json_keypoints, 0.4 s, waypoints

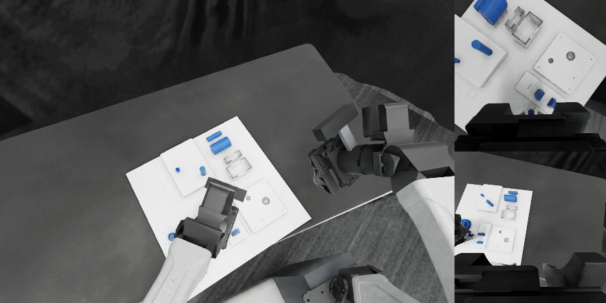R 247 -304 164, 50 16 -85, 25 -97 -3, 60. L 254 -16 29, 24 -26 -93, -73 -69 0, 30. Camera 147 0 762, 38 -18 -91, -43 -90 0
{"right": {"points": [187.2, -322.7, 266.1, 237.1, -265.6, 164.9, 257.2, -342.5, 162.7]}, "left": {"points": [225.0, 15.2, 140.9, 236.3, -33.1, 28.8, 272.4, 1.0, 28.8]}}

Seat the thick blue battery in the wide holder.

{"right": {"points": [255.3, -301.2, 253.1, 285.6, -238.0, 147.9, 328.7, -304.7, 150.3]}, "left": {"points": [225.2, 15.8, 150.9, 237.6, -34.6, 39.7, 274.8, 1.0, 39.6]}}
